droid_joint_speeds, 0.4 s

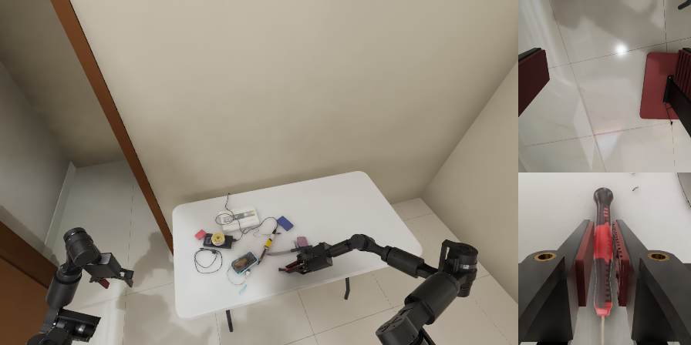R joints -70 26 51 -94 123 44 -74, 462 -232 24, 5 67 -74, 100 -8 0, 13. L joints 52 71 -95 -113 -48 141 -50, 369 465 143, -2 0 -100, 2 -100 0, 84. Camera -57 -56 1200, 70 -4 -72, -4 -100 1

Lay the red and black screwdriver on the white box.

[0.18, -0.28, 0.00, -0.30, -0.03, -0.11, 0.55, 0.89, 0.00, 0.00, 0.00, 0.00, 0.00, 0.00, 0.00, 0.00]
